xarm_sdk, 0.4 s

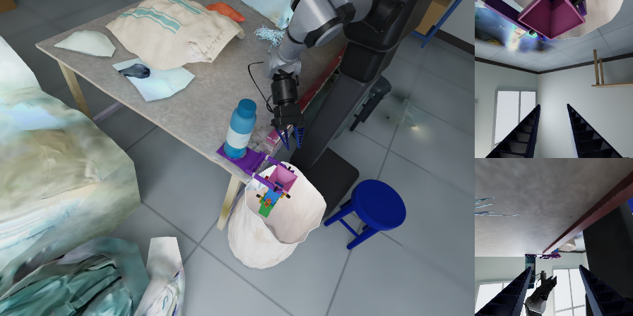R 263 -121 159, -38 63 -68, -87 -50 2, 69. L -96 544 185, -72 41 -56, -50 -87 0, 39. Camera -246 1158 868, 29 -51 -81, -72 -67 17
right.set_servo_cartesian([263.1, -120.5, 158.6, 178.3, 47.0, -61.2])
right.set_gripper_position(571)
left.set_servo_cartesian([-96.5, 544.1, 185.2, 179.6, 56.0, -30.4])
left.set_gripper_position(321)

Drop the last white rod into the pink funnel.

finish()
